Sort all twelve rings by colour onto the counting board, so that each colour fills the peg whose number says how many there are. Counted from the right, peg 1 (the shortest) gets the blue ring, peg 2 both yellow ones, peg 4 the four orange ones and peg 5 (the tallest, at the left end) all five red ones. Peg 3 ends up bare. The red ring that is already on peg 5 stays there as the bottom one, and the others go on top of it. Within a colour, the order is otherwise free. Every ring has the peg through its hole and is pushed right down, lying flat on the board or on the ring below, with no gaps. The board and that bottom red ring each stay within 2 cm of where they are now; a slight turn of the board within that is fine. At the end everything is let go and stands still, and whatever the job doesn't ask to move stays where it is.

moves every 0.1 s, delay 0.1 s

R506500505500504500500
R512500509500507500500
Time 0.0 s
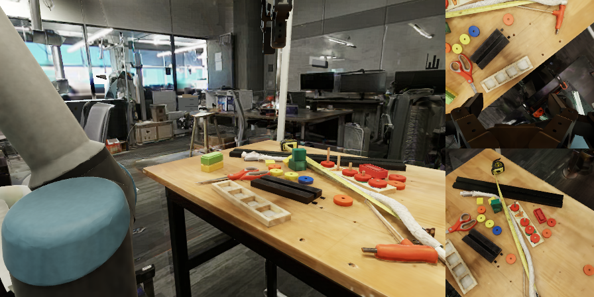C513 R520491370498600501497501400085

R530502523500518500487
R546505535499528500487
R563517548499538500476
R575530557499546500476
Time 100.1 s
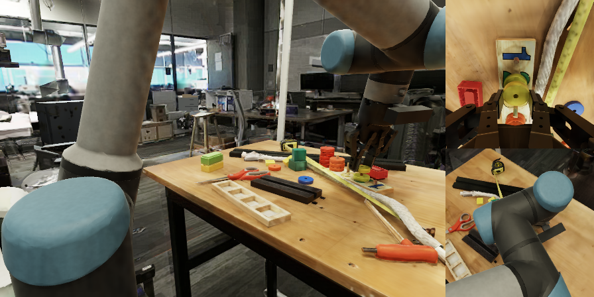C513 R580553403493597523405501469033

R500505499
R500504499
R500503499
hold
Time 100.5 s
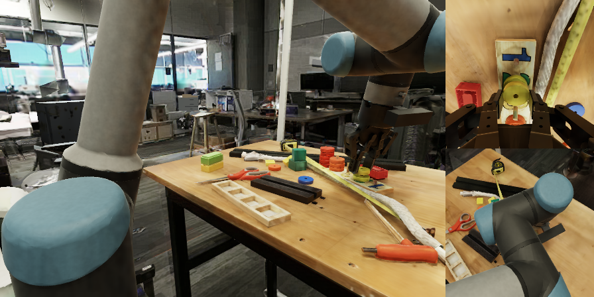C513 R580554403492597523405500469033

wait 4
R501501500
R501503501
R501503501
R501503501
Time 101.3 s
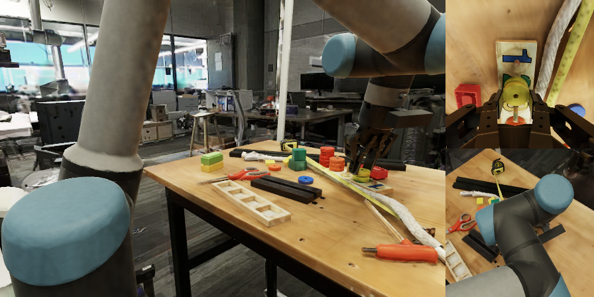C513 R580555403492597523405500469033

R500502500500500500514
R500501500500500500512
R500500500500500500512
R500499500500500500512
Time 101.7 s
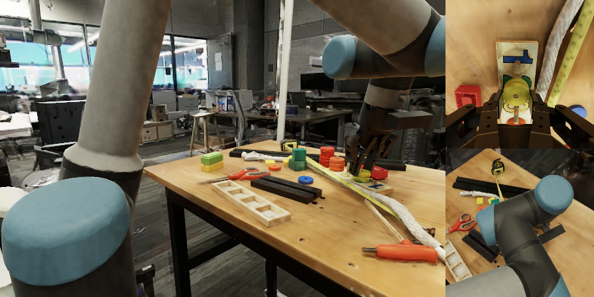C513 R580555403492597523405500469036

R500490500500500500509
R500481500
R494476501499500499500
R489472502498500498500
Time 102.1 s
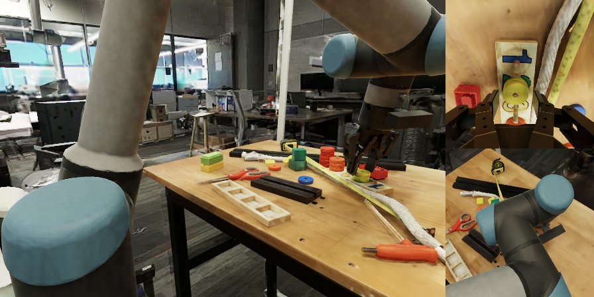C513 R580554403492597523405499469045

R468477507493500497500
R448483511489500496500
R428489514485500495500
R414493516483500494500
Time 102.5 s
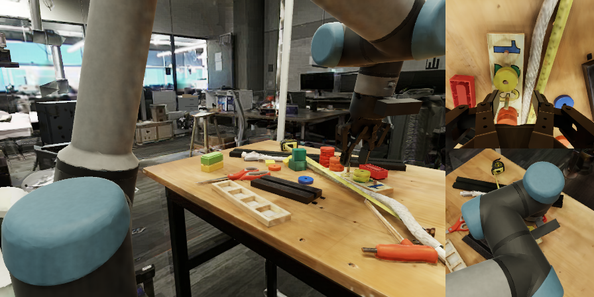C513 R572549405494598517405499469045

R421496515485500494500
R432498512487500494500
R453510508491500496500
R471522505495500497500
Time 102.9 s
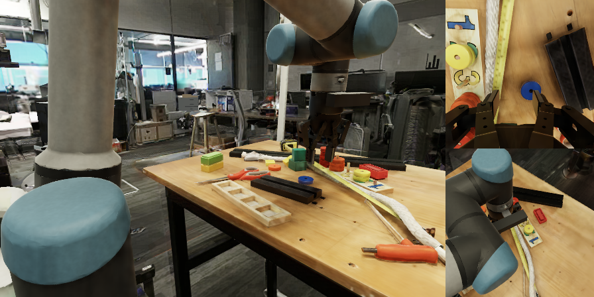C513 R553549408498600504405499469045

R484528503497500498500
R492530502
R496523502
R498515501
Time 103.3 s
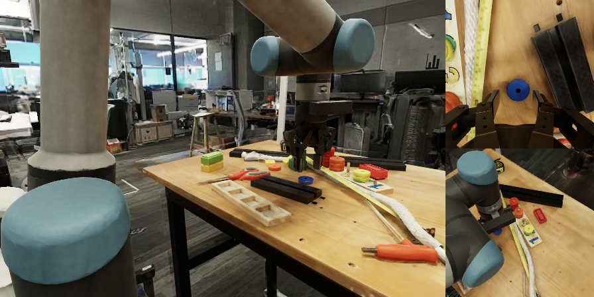C513 R550556408499600502405500469045

R499508501
R499504501
R499502501
hold
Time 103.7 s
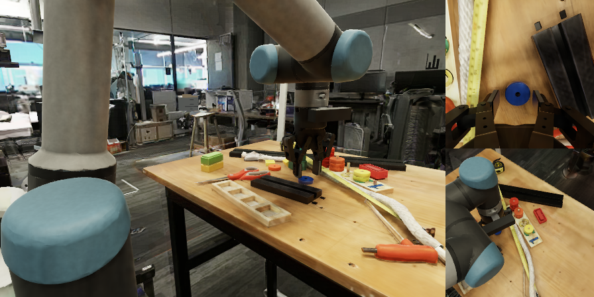C513 R550558409500600501405500469045

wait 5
R500504499
R499508499
R499510499
R500511499
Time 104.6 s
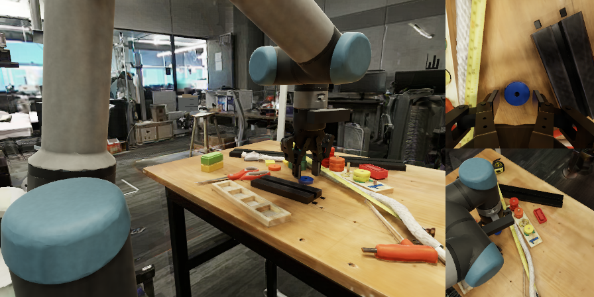C513 R549559409500600501405500469045

R500509499
R500506499
R500504499
R500502499
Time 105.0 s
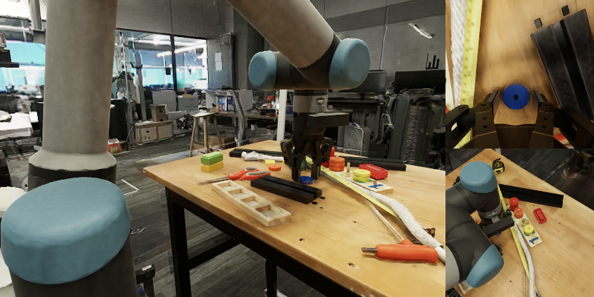C513 R549561409500600501405500469045

hold
hold
hold
hold
R501499500500500500477
